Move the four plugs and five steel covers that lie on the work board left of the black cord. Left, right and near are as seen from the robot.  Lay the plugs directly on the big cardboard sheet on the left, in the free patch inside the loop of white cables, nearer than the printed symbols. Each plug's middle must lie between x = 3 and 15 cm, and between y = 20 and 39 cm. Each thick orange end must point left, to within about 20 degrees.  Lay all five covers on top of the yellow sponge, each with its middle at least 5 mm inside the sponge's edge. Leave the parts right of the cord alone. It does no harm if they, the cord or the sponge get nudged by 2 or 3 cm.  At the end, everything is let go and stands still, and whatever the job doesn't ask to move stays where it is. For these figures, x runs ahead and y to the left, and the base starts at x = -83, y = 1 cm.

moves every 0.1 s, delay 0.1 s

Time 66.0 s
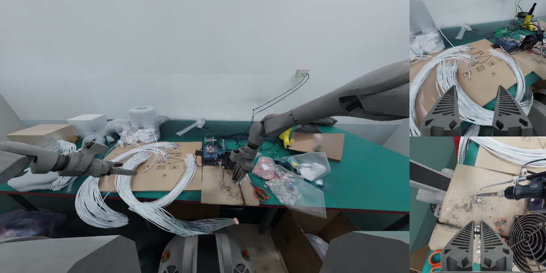C528 R546638368475597495477499597017e606512310 L399609362534571562588500452119e382557228 E500527

R500504499
R500503499
R500502500
R500502500
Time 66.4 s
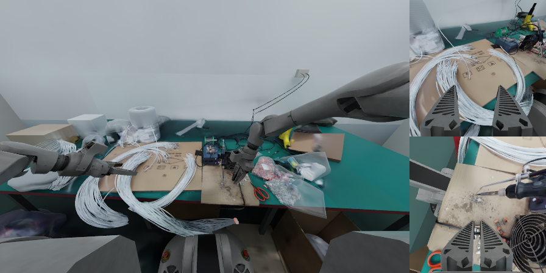C528 R546639368475597494477500597017e606512311 L399609362534571562588500452119e382557228 E500527

hold
R500501501
R500501501
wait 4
R500500500500500500495
R500500500500500500495
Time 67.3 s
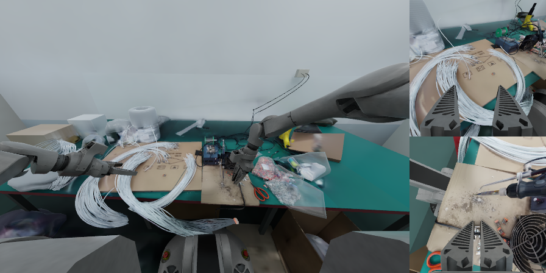C528 R546639368475597494477500597014e606513311 L399609362534571562588500452119e382557228 E500527

R500500500500500500495
R500500500500500500495
R500500500500500500495
R500500500500500500495
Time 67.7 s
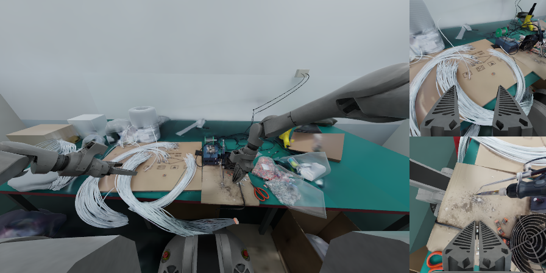C528 R546639368475597494477500597007e606513311 L399609362534571562588500452119e382557228 E500527

R500500500500500500495
R500500500500500500495
R500499500500500500508
R500497500
R500495500
